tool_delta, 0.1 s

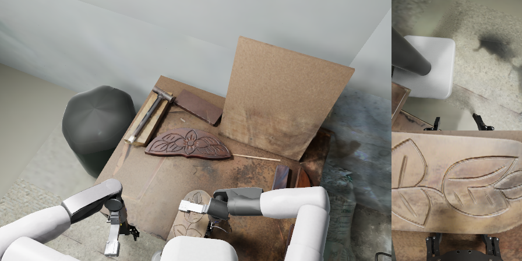R 99 1273 252, 0 100 0, 34 0 94, 70. L -248 1207 178, 2 93 -37, -100 0 -4, 70. Camera 1292, 2 88 48, 100 -2 0

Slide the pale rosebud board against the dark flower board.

R514503499500500495500 L500500500500500500500
